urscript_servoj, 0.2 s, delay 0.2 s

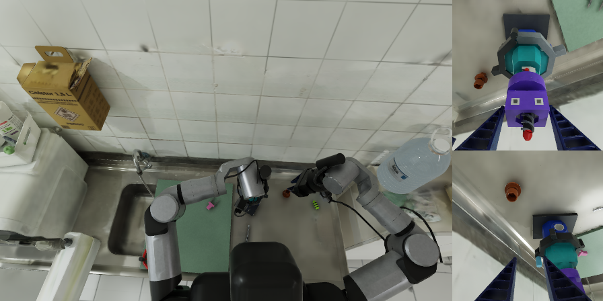R joints -86 -88 61 -104 -111 71 74, 416 -215 202, 19 29 -94, -82 57 0, 35. L joints -112 37 -71 -85 93 82 -137, 422 -61 205, 23 -13 -97, 52 85 1, 57. Camera 58 50 1170, 48 0 -88, -2 -100 -1
servoj([-1.4963, -1.5388, 1.0608, -1.8174, -1.9333, 1.2412, 1.2862]) # right
rq_move(169) # right
servoj([-1.9583, 0.6392, -1.2379, -1.4869, 1.6272, 1.4293, -2.3916]) # left
rq_move(115) # left

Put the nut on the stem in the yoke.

servoj([-1.4828, -1.5154, 1.1064, -1.8384, -1.8533, 1.2172, 1.4193]) # right
rq_move(158) # right
servoj([-1.9583, 0.6401, -1.2379, -1.4880, 1.6269, 1.4288, -2.3926]) # left
rq_move(113) # left
